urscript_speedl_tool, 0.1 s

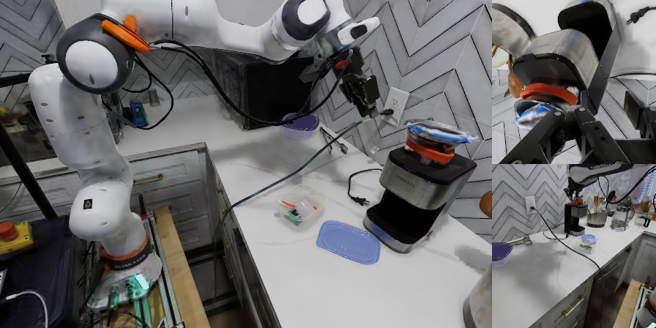R 307 254 578, 49 82 -29, -5 36 93, 41. Camera 583, -1 58 82, 100 2 0

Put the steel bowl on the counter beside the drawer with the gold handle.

speedl(in_tool([-0.174, 0.005, 0.030, 0.12, -0.07, 0.15]), a=5)
rq_move(165)
